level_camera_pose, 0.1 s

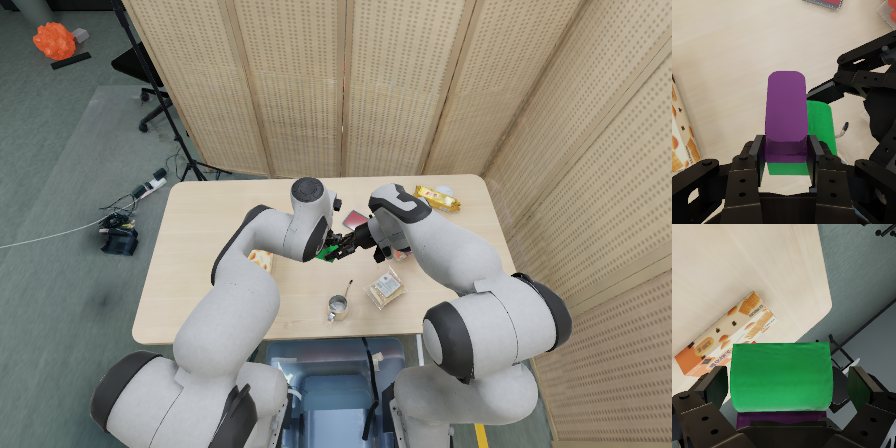R -7 941 490, -84 53 -14, -25 -60 -76, 85. L -35 890 498, 6 98 17, 95 0 -31, 30. Camera 1186, 1 85 53, 100 -1 0
R498735372416553486475440424085 L491723375506598517595500469030

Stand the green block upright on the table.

R498736374417554487474442423085 L491723374506598517595500469000
